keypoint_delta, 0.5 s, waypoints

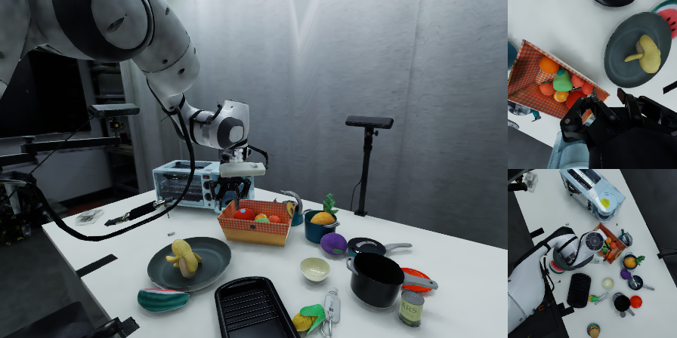R -103 344 779, -15 99 6, -92 -12 -37, 55. Camera 499, -1 27 96, 100 5 0

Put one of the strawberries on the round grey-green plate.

R524513554501500480508500489
